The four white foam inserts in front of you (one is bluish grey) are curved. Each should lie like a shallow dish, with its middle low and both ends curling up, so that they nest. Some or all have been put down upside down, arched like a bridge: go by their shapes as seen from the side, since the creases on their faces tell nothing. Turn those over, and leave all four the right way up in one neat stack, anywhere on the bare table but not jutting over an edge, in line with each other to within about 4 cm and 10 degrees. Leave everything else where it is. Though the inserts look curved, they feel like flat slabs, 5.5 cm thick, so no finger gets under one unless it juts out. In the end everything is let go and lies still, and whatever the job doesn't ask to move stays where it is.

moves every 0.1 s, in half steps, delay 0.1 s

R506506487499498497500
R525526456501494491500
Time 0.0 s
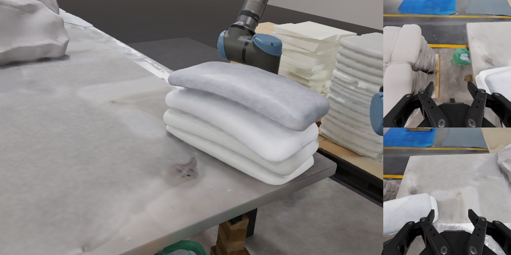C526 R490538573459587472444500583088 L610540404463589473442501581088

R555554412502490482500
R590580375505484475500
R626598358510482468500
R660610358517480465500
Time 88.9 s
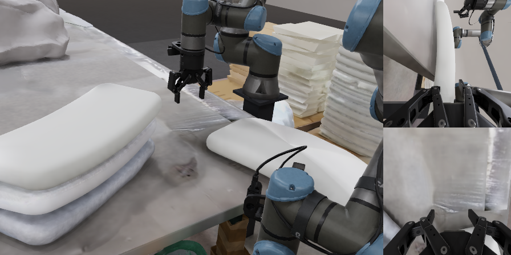C526 R504622535500600500585500552088 L572628448536500593500400500048

hold
hold
L489484485496502509490
L463438448481506531490
L432370405464514560490
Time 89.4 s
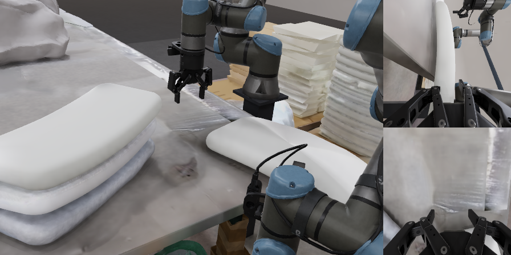C526 R504622535500600500585500552088 L571626446536503593503400502048

L416302382449522579490
L423264389444526585490
L447270415448526573490
L473332450464518548490
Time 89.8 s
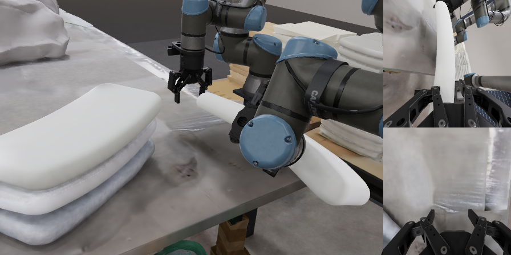C526 R504622535500600500585500552088 L557591427536547580549417527048

L489418480483510522490
L498478496497502505490
hold
hold
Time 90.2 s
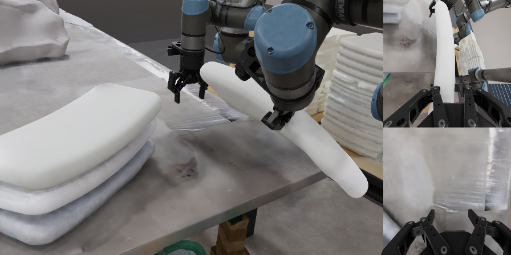C526 R504622535500600500585500552088 L555576423532561572563429532048

hold
hold
L495476489491506513490
L483406464465520544490
L472308438433538577490
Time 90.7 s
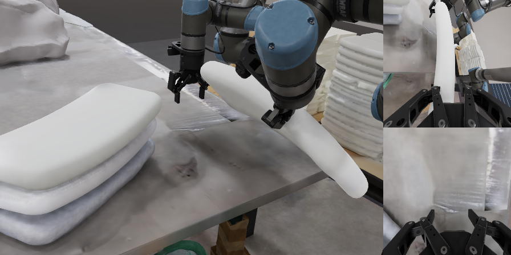C526 R504622535500600500585500552088 L554573421530566569567434533048

L476222433410548593490
L489302459438532562490
L503308478444528549490
L507358490460520533490
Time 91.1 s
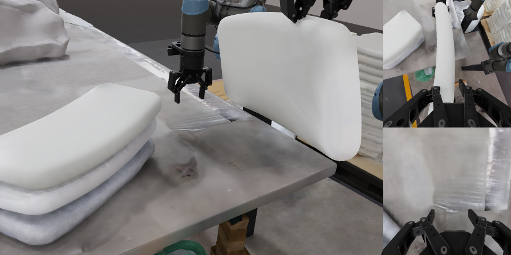C526 R504622535500600500585500552088 L551535412503596528594487532048

L507378493465516527490
L503468499490504508490
hold
hold
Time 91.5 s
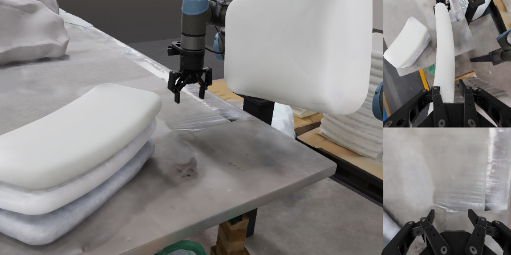C526 R504622535500600500585500552088 L552518410492599512597505525048

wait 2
L490504500502502501490
L459514496505506506490
L414530492510514517490
L368546492516522526490
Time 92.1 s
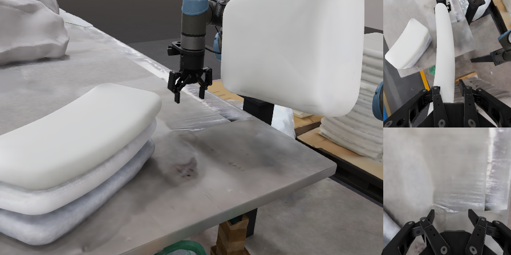C526 R504622535500600500585500552088 L547520410490598514597507523048

L331560491521530534490
L303570494523536540490
L286580497523540547490
L278586506523542555490
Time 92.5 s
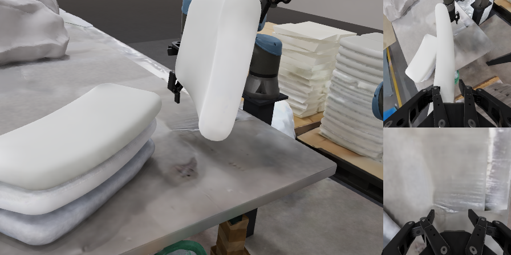C526 R504622535500600500585500552088 L517530409473591530596526507048

L279592511524542557490
L289594518521540561490
L304594524520538562490
L327592530519536561490
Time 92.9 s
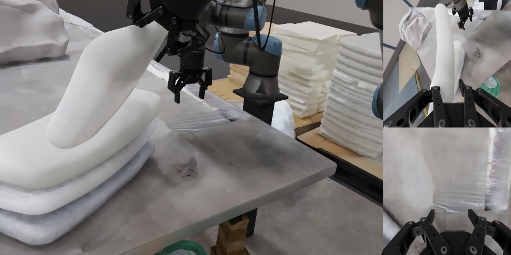C526 R504622535500600500585500552088 L477547411453572552579560490048

L351588534517534560490
L378582533515528556490
L405574532514524551490
L430560527511518541490
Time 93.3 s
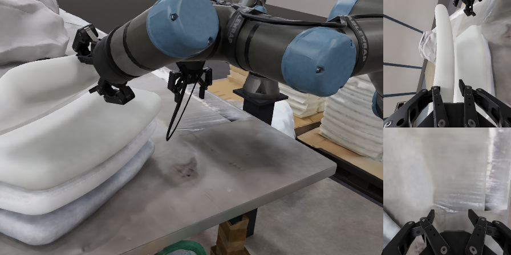C526 R504622535500600500585500552088 L451562416443545569549586484048

L451546522509514530490
L471530514505508518490
L488514507502504508490
L498506503
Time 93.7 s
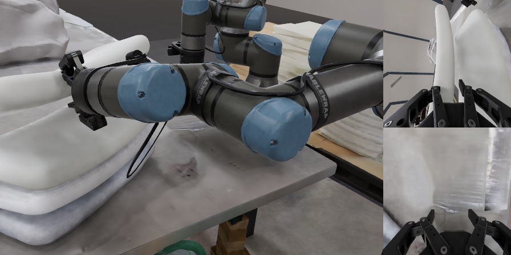C526 R504622535500600500585500552088 L443570420442532575532594485048

hold
hold
hold
L499510502
L499522502
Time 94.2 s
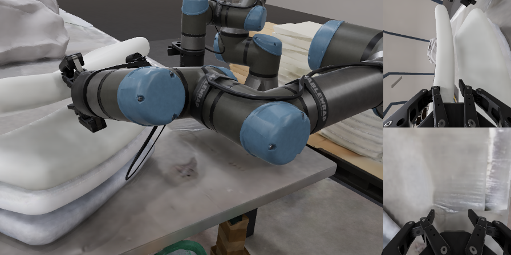C526 R504622535500600500585500552088 L443570420442531575531594485048

L500530500
L500534500
L498536499500498500490
L498536499
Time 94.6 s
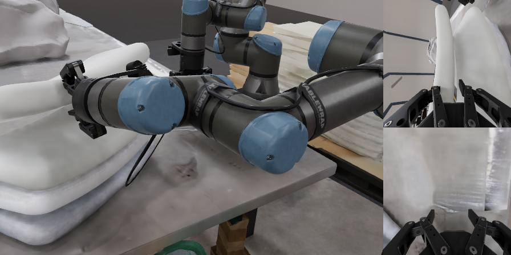C526 R504622535500600500585500552088 L443574420442531575531594485048

L498536499501498496540
L499534502497500493540
L499540502495500489540
L499528502496500492531
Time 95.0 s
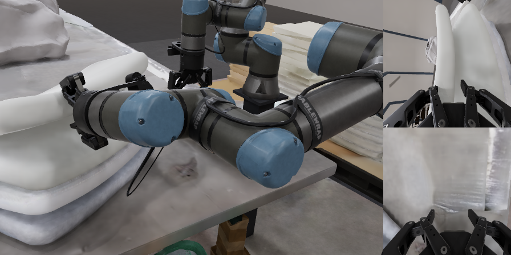C526 R504622535500600500585500552088 L443580420442533574533593484063

L498526499497500493518
L498530499498500492505
L497538501495500489500
L499528502496500492500
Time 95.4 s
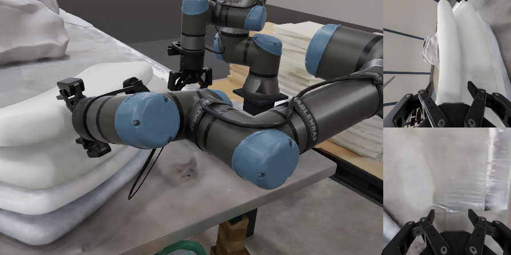C526 R504622535500600500585500552088 L442585420443538573538591482088

L511516495
L521506490
L530502484
L529498486
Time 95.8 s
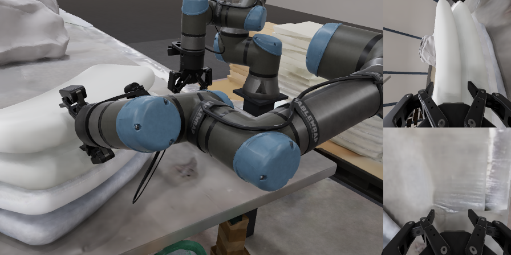C526 R504622535500600500585500552088 L444588419444540573540590481088

L529500486
L529500486
L530498484
L529498486
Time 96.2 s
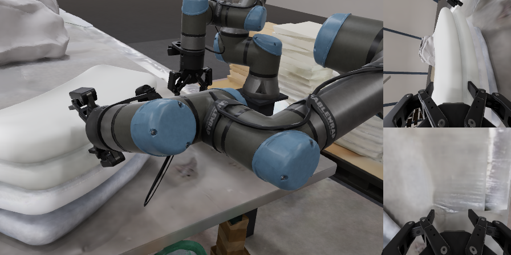C526 R504622535500600500585500552088 L450588417444540573540590481088

L518500491
L516492491
L518484491
L525478488
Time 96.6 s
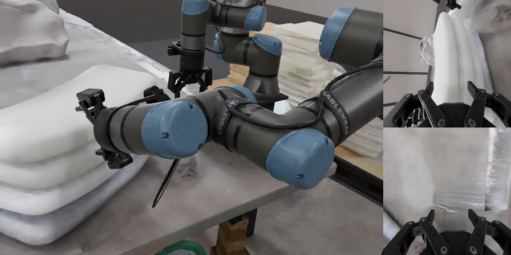C526 R504622535500600500585500552088 L453587415444540573540590481088

L521482490
L515478493
L512474493
L509468494
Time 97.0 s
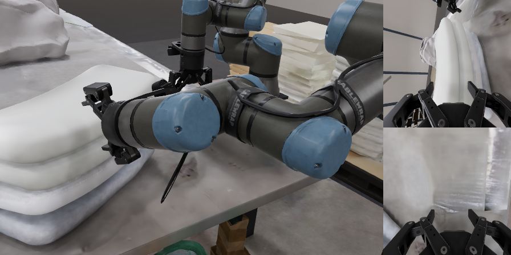C526 R504622535500600500585500552088 L457583414444540573540590481088

L509468494
L505480496
L504492498
hold
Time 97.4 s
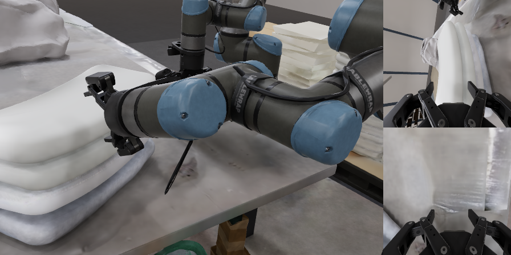C526 R504622535500600500585500552088 L458579413444540573540590481088

hold
L504496491
L515488471
L531476444
L548468423
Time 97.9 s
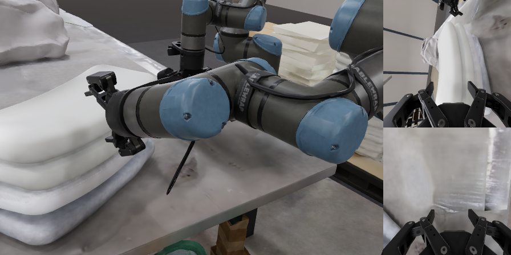C526 R504622535500600500585500552088 L460577410444540573540590481088

L559460414
L565458416
L564458425
L555466441
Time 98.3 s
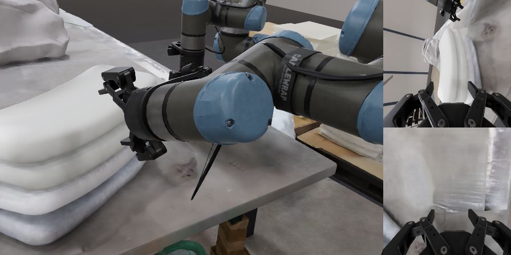C526 R504622535500600500585500552088 L470570395444540573540590481088

L538478463
L519492484
L505500496
hold
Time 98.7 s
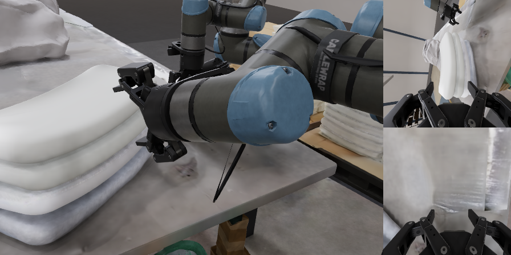C526 R504622535500600500585500552088 L476566389444540573540590481088

hold
hold
hold
hold
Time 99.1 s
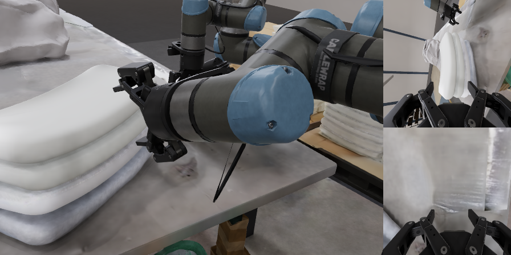C526 R504622535500600500585500552088 L476566389444540573540590481088

hold
hold
hold
hold
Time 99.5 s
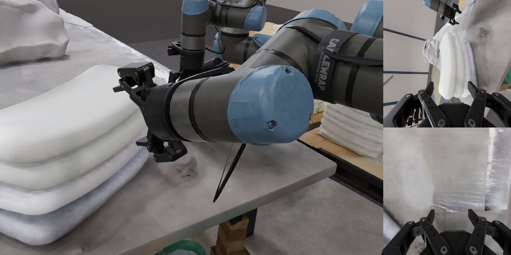C526 R504622535500600500585500552088 L476566389444540573540590481088

hold
hold
hold
hold
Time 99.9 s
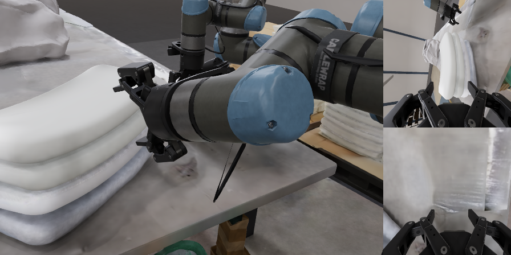C526 R504622535500600500585500552088 L476566389444540573540590481088

done
